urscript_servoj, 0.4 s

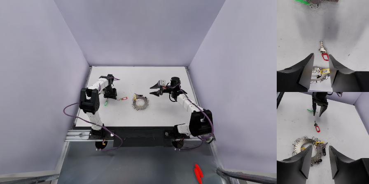R joints 10 78 48 3 -72 -40, 294 -95 226, 11 99 -13, 96 -7 25, 39. L joints -9 108 77 -63 -1 -101, 328 222 61, -6 3 -100, 100 4 -6, 35. Camera -165 8 956, 52 0 -85, -1 -100 0
servoj([0.1718, 1.3529, 0.8355, 0.0544, -1.2596, -0.6977]) # right
rq_move(149) # right
servoj([-0.1592, 1.8875, 1.3517, -1.0961, -0.0165, -1.7618]) # left
rq_move(159) # left

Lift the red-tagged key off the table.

rq_move(147) # right
servoj([-0.1811, 1.8755, 1.3055, -1.0333, -0.0254, -1.9590]) # left
rq_move(162) # left
